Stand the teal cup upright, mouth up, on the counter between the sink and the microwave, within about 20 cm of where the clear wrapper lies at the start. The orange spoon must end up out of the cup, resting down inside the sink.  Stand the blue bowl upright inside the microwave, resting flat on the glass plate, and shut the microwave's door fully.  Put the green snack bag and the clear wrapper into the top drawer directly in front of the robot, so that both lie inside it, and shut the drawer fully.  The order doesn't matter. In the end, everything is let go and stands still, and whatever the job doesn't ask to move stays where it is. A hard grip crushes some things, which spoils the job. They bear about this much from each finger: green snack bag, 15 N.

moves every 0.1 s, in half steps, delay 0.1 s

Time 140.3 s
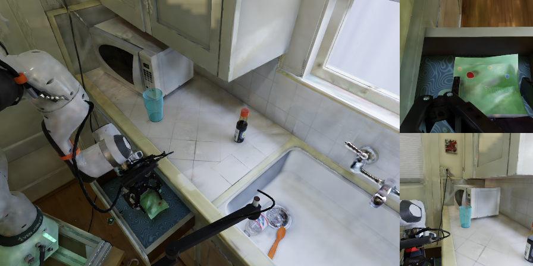C545 R459725371546579459428507431076e394569362

R481596501507500504500
R482598500505500503500
R480586499505500503500
R481578497
R483566498
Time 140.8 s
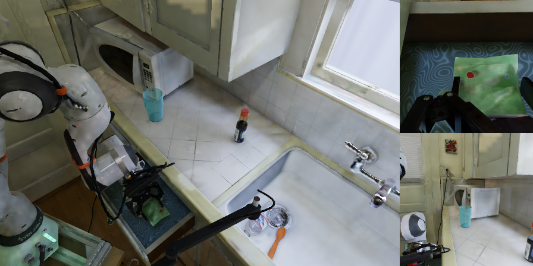C545 R458739371545580460428507431076e406577368

R486554497
R484546496
R484534496
R482528495
R482524495
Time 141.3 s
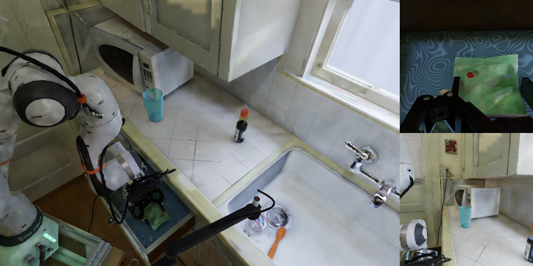C545 R459747371545580460427507432076e412584371

R482522495
R482522495
R480524494
R479518496
R479512496
